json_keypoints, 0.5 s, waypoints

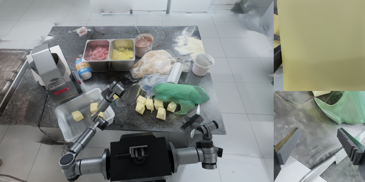R 317 -399 117, 56 1 -83, 48 -82 31, 53. L 546 178 253, 38 18 -91, 50 -86 4, 71. Camera -150 2 1313, 55 -2 -83, -9 -100 -3
{"right": {"points": [249.4, -400.5, 216.0, 299.1, -369.2, 105.2, 334.3, -428.7, 128.2]}, "left": {"points": [499.9, 155.6, 361.3, 568.7, 138.2, 254.2, 522.6, 217.1, 250.9]}}

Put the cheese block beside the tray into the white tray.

{"right": {"points": [249.4, -400.5, 216.1, 299.4, -369.6, 105.4, 334.1, -428.3, 128.1]}, "left": {"points": [436.1, 300.4, 307.2, 505.9, 296.1, 206.3, 480.7, 340.6, 200.1]}}
